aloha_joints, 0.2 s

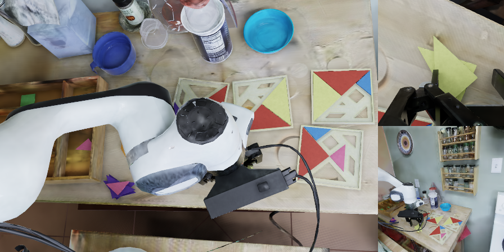R joints 92 42 -91 -165 73 135 -90, 292 -96 25, -2 0 -100, -40 92 1, 70. Camera 144 -205 856, 28 24 -93, 7 -97 -23
[1.603, 0.732, -1.582, -2.877, 1.268, 2.361, -1.574, 0.80]

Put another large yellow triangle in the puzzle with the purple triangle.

[1.602, 0.732, -1.598, -2.860, 1.268, 2.365, -1.594, 0.80]
